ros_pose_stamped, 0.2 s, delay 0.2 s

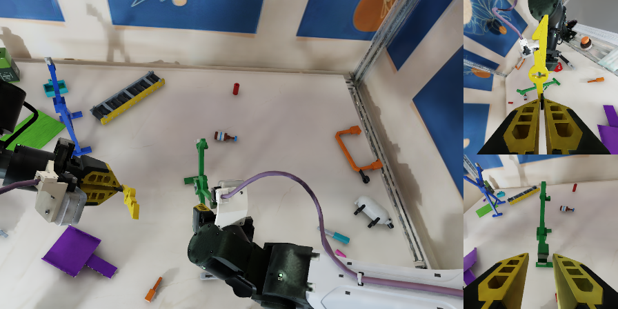R 228 -50 135, 82 22 -52, 17 -97 -15, 33. L 218 113 256, 0 -86 -51, -71 36 -61, 3. Camera -1 -2 699, 53 -14 -84, -8 -99 12
right_pose: {position: {x: 0.2284, y: -0.0498, z: 0.1355}, orientation: {x: -0.872, y: -0.037, z: -0.477, w: 0.107}}
right_gripper: {position: 0.0332}
left_pose: {position: {x: 0.2183, y: 0.1130, z: 0.2564}, orientation: {x: 0.334, y: -0.802, z: 0.458, w: 0.191}}
left_gripper: {position: 0.0035}

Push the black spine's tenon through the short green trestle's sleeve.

right_pose: {position: {x: 0.2313, y: -0.0506, z: 0.1376}, orientation: {x: -0.863, y: -0.029, z: -0.490, w: 0.117}}
right_gripper: {position: 0.0339}
left_pose: {position: {x: 0.2183, y: 0.1131, z: 0.2563}, orientation: {x: 0.334, y: -0.802, z: 0.457, w: 0.190}}
left_gripper: {position: 0.0000}
